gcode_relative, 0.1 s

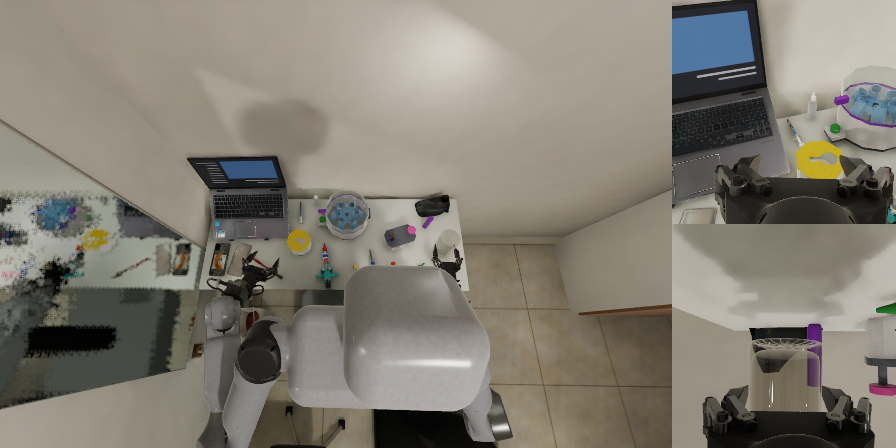R 397 -402 87, 99 0 -12, 0 100 1, 81. L 300 322 250, 79 -23 -56, -28 -96 0, 89. Camera 29 41 1296, 36 2 -93, 2 -100 -2

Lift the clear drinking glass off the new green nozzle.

T1 G91 G1 X0.0 Y0.2 Z-3.8 A0.0 B0.0 C0.0 S39.8
